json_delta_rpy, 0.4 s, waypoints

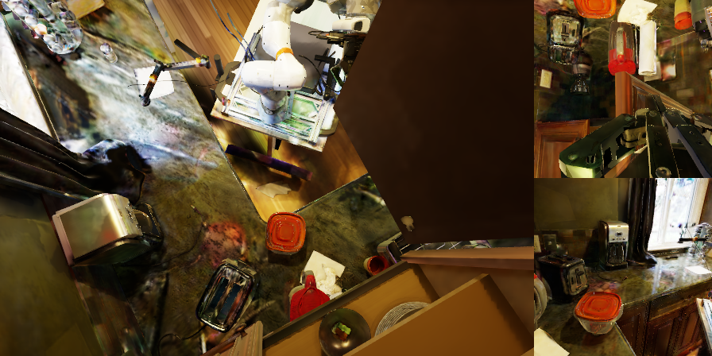R 155 281 545, 79 21 -57, -25 97 1, 0. Camera 650 207 1396, -21 -8 -97, -34 94 0

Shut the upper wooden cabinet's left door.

{"arm": {"position": {"x": 6.7, "y": 13.2, "z": -4.1}, "rotation": {"roll": -1.0, "pitch": 1.0, "yaw": 0.4}, "grip": 0.00}}
